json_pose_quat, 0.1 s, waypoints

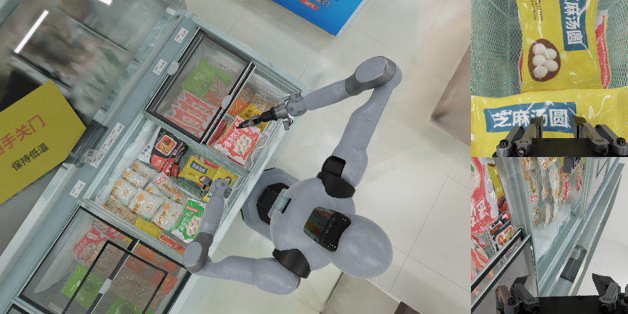R 429 -224 503, 65 70 -31, -5 44 90, 79. L 388 95 161, 14 1 -99, 3 -100 0, 36. Camera 320 21 1627, 4 -9 -99, -85 -52 2
{"right": {"position": [0.429, -0.224, 0.503], "rotation": [0.307, 0.162, 0.792, 0.502], "gripper": 0.079}, "left": {"position": [0.388, 0.095, 0.161], "rotation": [0.003, -0.998, -0.017, -0.068], "gripper": 0.036}}

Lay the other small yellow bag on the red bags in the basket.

{"right": {"rotation": [0.305, 0.164, 0.792, 0.502], "gripper": 0.080}, "left": {"position": [0.382, 0.092, 0.122], "rotation": [0.001, -0.998, -0.015, -0.068], "gripper": 0.000}}
